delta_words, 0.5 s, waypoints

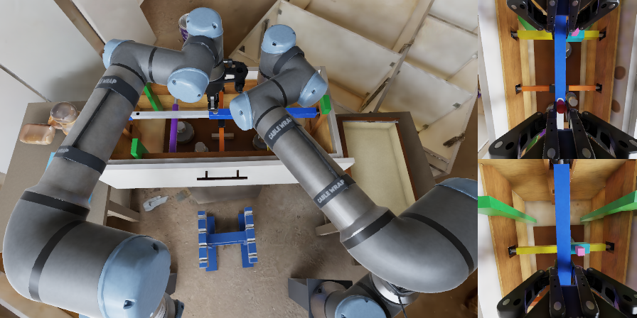R 104 727 460, 0 100 -1, 3 -1 -100, 27. L -63 685 455, 0 100 -1, 2 -1 -100, 20. Camera 1476, 2 93 37, 100 -2 0

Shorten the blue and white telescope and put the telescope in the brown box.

R right 0 tipaway 0 close 27 L up 11 tipaway 0 close 20
